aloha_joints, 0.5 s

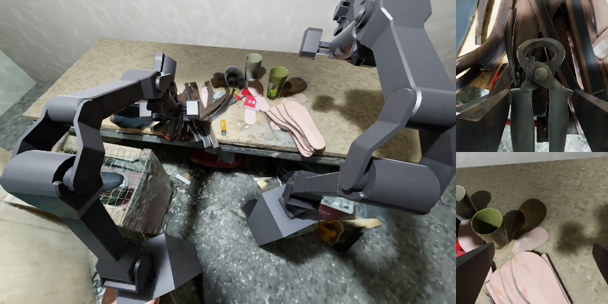R joints -35 71 74 -44 1 1, 288 -439 280, 61 -46 -65, -60 -80 0, 85. L joints -29 112 86 -40 -6 -10, 413 22 86, 40 -10 -91, -30 -95 -3, 49. Camera -54 6 555, 48 -19 -86, -37 -93 0
[-0.505, 1.958, 1.500, -0.698, -0.104, -0.169, 0.57, -0.615, 1.232, 1.295, -0.772, 0.017, 0.018, 0.99]

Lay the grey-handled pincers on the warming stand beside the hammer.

[-0.168, 1.889, 1.398, -0.636, -0.069, -0.041, 0.08, -0.615, 1.232, 1.295, -0.772, 0.017, 0.018, 1.00]
